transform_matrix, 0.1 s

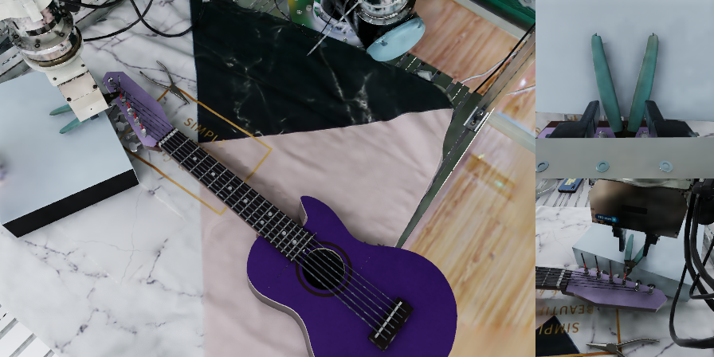R 578 -188 88, -5 2 -100, -32 -95 0, 42. Camera 795 335 758, -40 -24 -88, -61 79 6
matrix: 0.947 -0.317 -0.052 0.578 -0.316 -0.948 0.017 -0.188 -0.054 0.000 -0.999 0.088; gripper: 0.042

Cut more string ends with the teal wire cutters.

matrix: 0.947 -0.317 -0.054 0.590 -0.316 -0.948 0.018 -0.188 -0.057 0.000 -0.998 0.084; gripper: 0.020
